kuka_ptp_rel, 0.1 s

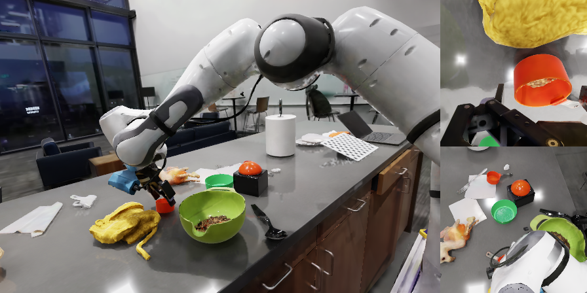R joints 15 45 11 -77 -30 113 118, 682 201 36, 3 -35 -94, 99 15 -3, 88. Camera 27 487 397, 74 -62 -25, -66 -75 -8

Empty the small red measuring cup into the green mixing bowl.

PTP_REL {A1 0.00, A2 0.20, A3 -0.12, A4 0.02, A5 -0.01, A6 0.21, A7 -0.02}
